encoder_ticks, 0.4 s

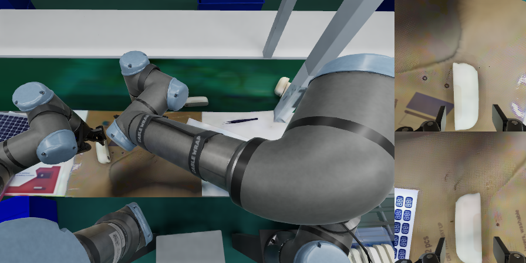R joints -34 -119 -91 -63 99 -109, 426 165 81, -16 3 -99, 26 96 -1, 58. L joints -58 -81 -137 -52 90 192, 361 373 85, 0 0 -100, -34 94 0, 58. Camera 88 -10 774, 43 0 -90, 0 -100 0
1665,697,1011,1326,3170,808,58,1389,1127,488,1458,3073,4230,58

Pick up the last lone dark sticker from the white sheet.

1665,698,1010,1327,3169,808,58,1390,1125,487,1462,3073,4231,58
